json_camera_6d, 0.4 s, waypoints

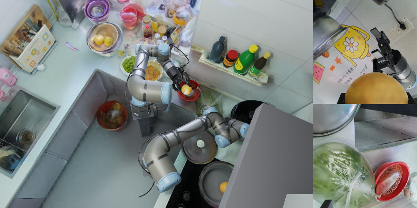R 383 97 1588, -31 -14 94, -79 -52 -34, 88. L 197 -94 1624, 57 77 -28, 61 -62 -49, 61. Camera 1824, 0 -34 -94
{"right": {"position": [0.383, 0.097, 1.588], "rotation": [-0.535, 0.843, -0.052, -0.785, -0.519, -0.337], "gripper": 0.088}, "left": {"position": [0.197, -0.094, 1.624], "rotation": [0.552, -0.107, 0.827, 0.610, -0.625, -0.488], "gripper": 0.061}}

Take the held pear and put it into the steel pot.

{"right": {"position": [0.267, -0.053, 1.581], "rotation": [-0.080, 0.968, 0.236, -0.824, 0.069, -0.562], "gripper": 0.088}, "left": {"position": [0.197, -0.094, 1.624], "rotation": [0.553, -0.106, 0.827, 0.610, -0.625, -0.488], "gripper": 0.021}}
